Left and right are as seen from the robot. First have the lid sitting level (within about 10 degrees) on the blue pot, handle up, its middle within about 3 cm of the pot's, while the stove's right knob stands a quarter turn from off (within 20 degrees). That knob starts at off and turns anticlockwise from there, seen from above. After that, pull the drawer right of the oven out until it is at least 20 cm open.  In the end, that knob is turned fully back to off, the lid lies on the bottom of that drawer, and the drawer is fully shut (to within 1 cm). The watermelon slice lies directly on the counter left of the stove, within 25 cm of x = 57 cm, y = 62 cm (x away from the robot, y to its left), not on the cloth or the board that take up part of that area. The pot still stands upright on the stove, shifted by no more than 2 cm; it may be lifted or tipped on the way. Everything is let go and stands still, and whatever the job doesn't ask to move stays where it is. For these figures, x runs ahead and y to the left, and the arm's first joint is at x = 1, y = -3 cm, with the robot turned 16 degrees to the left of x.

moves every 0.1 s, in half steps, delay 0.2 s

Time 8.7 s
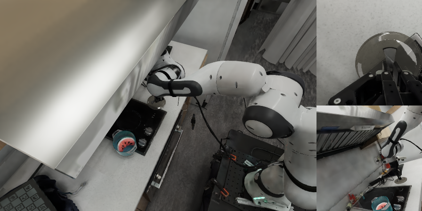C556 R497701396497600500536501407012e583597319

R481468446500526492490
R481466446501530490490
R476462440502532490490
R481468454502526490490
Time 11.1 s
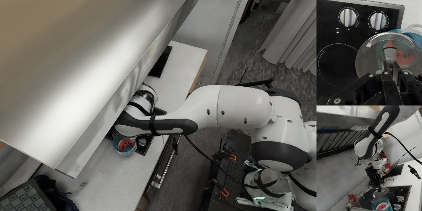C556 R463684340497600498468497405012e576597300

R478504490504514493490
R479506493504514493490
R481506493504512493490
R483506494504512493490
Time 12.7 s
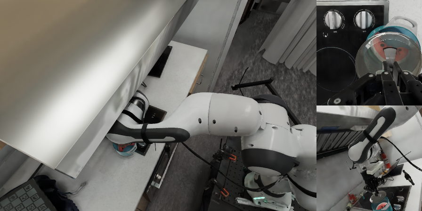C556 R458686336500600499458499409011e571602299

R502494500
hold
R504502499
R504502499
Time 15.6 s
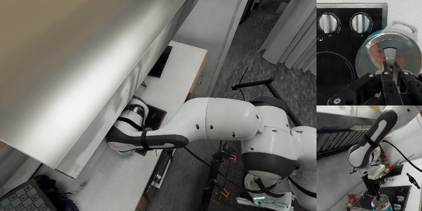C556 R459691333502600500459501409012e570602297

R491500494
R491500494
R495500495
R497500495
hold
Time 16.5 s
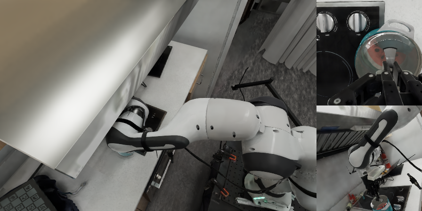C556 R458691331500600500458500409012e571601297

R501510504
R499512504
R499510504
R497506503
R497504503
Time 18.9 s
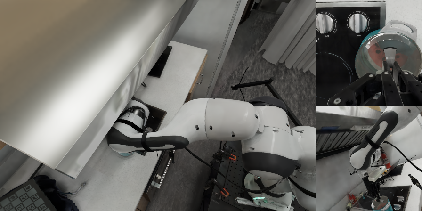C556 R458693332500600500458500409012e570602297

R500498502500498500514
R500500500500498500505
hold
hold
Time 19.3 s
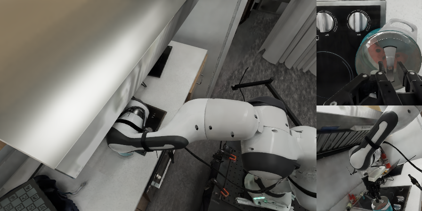C556 R458693332500600500458500409026e570602297

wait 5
R502484500
R502468500
R521458514
R545452528
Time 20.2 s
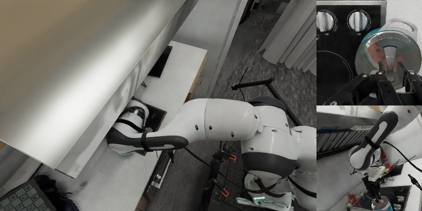C556 R457693332500600500459500409026e570602297

R574462541498502500500
R595470549
R609480550
R592488536498500501500
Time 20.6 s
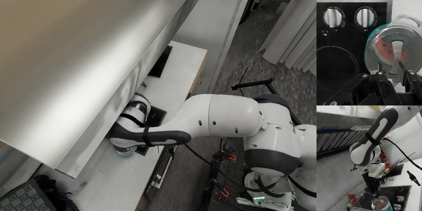C556 R459688337498600501458500409026e573600298

R591492533
R593494534501500504500
R601494542
R587492532
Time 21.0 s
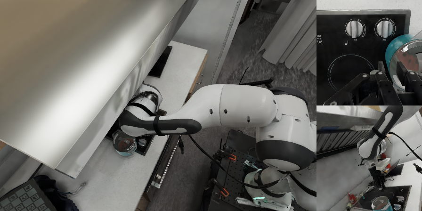C556 R470687345499600500458500409026e579594300

R583512529499500506500
R574528525498500508500
R569540522499500506500
R562540516499502506500
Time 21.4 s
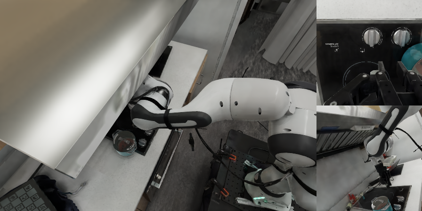C556 R479688352497600501459500409026e585589301

R546536505499502506500
R532530496497502505500
R523524489497502505500
R518520488497502505500
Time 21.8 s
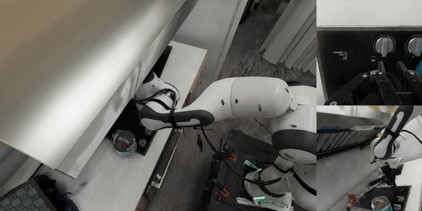C556 R485695356496600502459500409026e587588302

R513516489497502505500
R511516488497502505500
R509518488495502505500
R507520487495502505500
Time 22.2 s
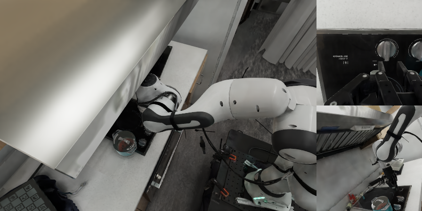C556 R486698356496600503459501409026e587588302

R507518489495502505500
R506514491497502503500
R506510491
R504506491
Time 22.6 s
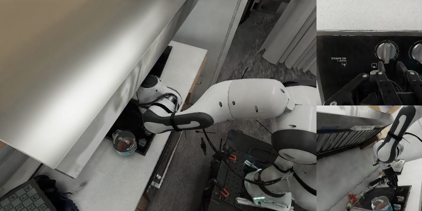C556 R487700356495600502459500409026e587588302

R504504491
R504504491497502503500
R506504491
R506500493
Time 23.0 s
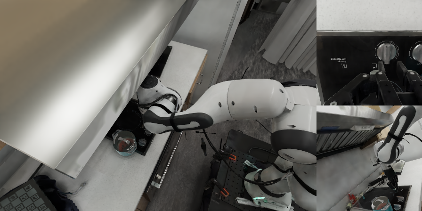C556 R487701356495600502459500409026e587588302

R505498495
R503494497
R503492497
R504492499
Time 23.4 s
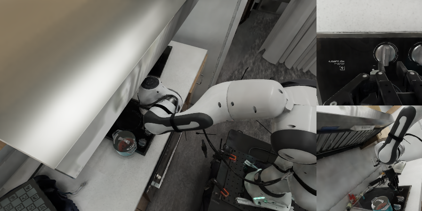C556 R487702355494600501458498409026e587588302

R504494499
R504498501
hold
hold
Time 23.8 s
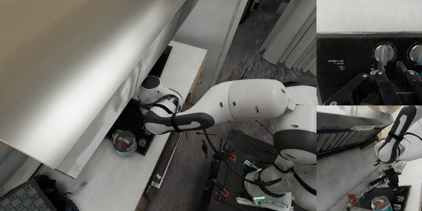C556 R487701355493600501458498409026e588588301

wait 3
R500518502
R500534502
R498536501
R495540503
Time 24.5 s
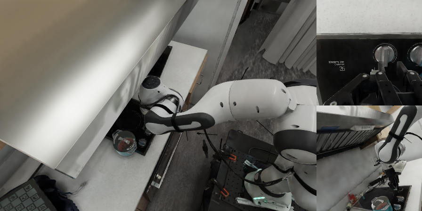C556 R488702355494600501459498409026e588588301

R491540504
R489538503
R489536503
R489530503
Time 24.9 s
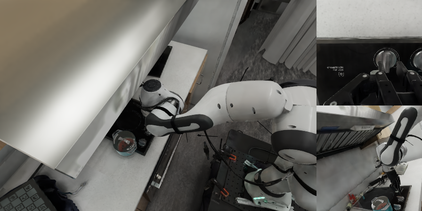C556 R489705355494600501458498409026e587588301

R487528503
R487528503
R487528503
R487526501
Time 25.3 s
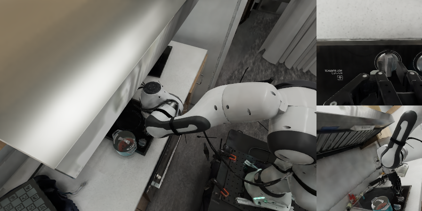C556 R489709355494600501458498409026e585590302

R487522501
R487518501
R487514501
R487512501
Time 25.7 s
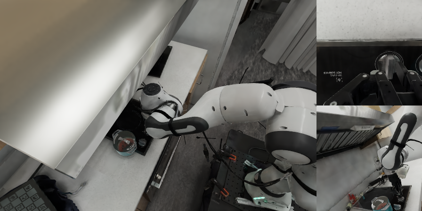C556 R489711355494600501458499409026e584590302

R487510501
R487510501
R489510501
R491508502
R493504504
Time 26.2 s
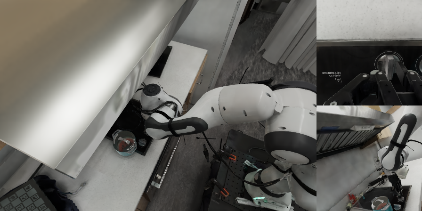C556 R488712355494600501459499409026e584591302

R495500505
R495498505
R497496503
hold
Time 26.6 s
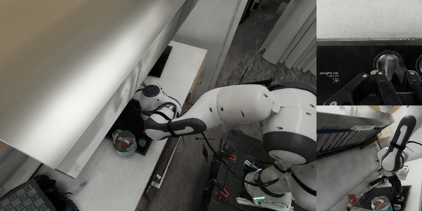C556 R487712355493600501459498409026e583591302

hold
R503500497
R503500497
R505500497
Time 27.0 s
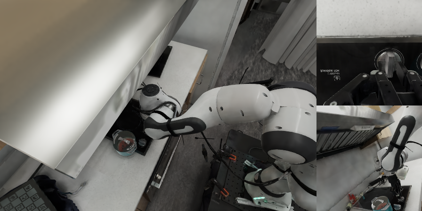C556 R487712355493600501459498409026e583591303

R504500499
R504500499
R504500499
R504500499
R504500499
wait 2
R502506499500502500492
R502512500500502500492
R502516500500502500494
R500514498
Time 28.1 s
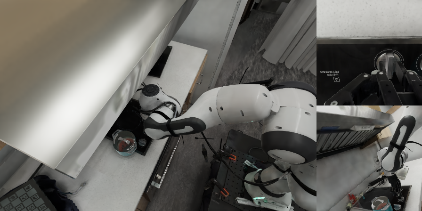C556 R487712355494600501458498409017e583591303

R500514498
R500514498
R500514498502460500500
R500514498504420499500
R500514498508388500500
R502512499511372499500
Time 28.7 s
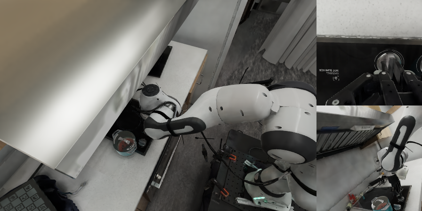C556 R487713355493600500472498404018e583591303

R502512499513364499500
R502512499513362499500
R502512499513360499500
R504512501513360499500
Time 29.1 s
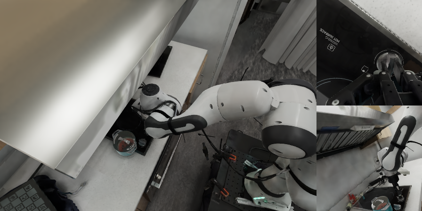C556 R487713355493600500537502407018e584591306

R504512501513360499500
R504512501513360499500
R504512501510400501500
R504512501506442500500
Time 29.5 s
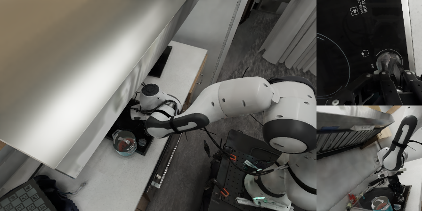C556 R487713355493600500584505446018e585591309

R504512501506472500500
R504512501504486499500
R504512501504492499500
R504512501504494501500
